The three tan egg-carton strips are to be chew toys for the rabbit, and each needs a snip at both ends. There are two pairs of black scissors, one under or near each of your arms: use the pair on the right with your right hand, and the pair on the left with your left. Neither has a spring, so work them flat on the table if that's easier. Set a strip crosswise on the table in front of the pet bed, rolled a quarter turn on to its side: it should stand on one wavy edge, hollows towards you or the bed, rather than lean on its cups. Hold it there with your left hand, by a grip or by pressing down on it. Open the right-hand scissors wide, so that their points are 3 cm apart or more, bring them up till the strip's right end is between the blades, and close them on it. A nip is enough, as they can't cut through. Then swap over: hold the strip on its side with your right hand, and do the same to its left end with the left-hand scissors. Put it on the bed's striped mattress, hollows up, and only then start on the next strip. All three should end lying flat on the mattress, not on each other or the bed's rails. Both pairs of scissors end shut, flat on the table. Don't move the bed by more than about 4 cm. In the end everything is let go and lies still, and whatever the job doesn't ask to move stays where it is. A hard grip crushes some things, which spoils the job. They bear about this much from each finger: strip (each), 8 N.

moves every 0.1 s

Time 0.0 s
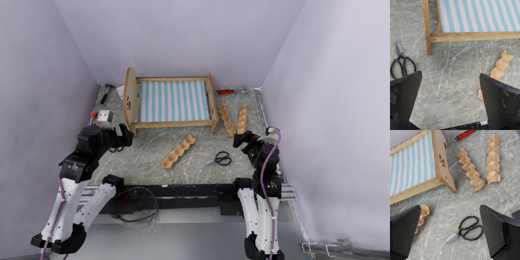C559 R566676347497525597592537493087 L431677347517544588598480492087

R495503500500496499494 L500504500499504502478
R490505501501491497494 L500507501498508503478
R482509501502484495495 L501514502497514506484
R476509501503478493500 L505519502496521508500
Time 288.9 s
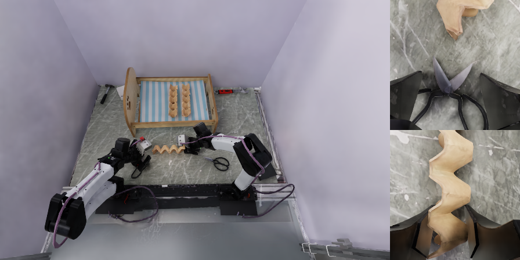C559 R499741358430571504488483598043 L445740342551571548568501426086

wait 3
L499489499
L499477499
L489476493500506500500
L480476490501512500500
L482484488500513499500
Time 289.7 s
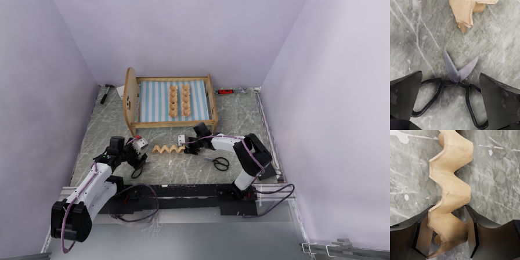C559 R499741358430571504488483598043 L438736343549572549569503427086

L488491480498518499460
L494493477498522498460
L496491482499519497460
L501489488501515496460
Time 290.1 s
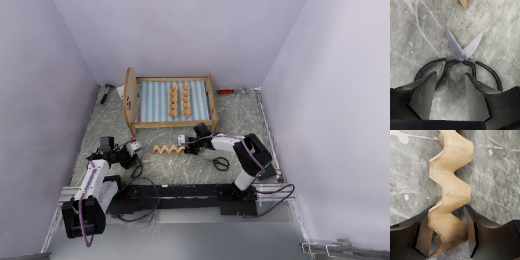C559 R499741358430571504488483598043 L432736339552574543562502421043

L509489492502512495460
L511494495502509495475
L509498497501505495500
L508502498500504496500
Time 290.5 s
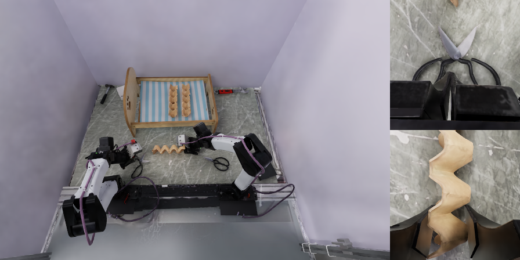C559 R499741358430571504488483598043 L433736337556574539554503416000

L508502497500503495500
L508504497500503495500
L507504497500502495500
L507505498500502496500
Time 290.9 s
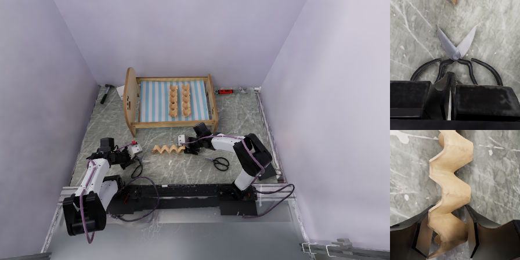C559 R499741358430571504488483598043 L433739337556574538553503416000

L507506498500502496500
L507505499500502496500
L507502499500502496500
L507499499500501496500
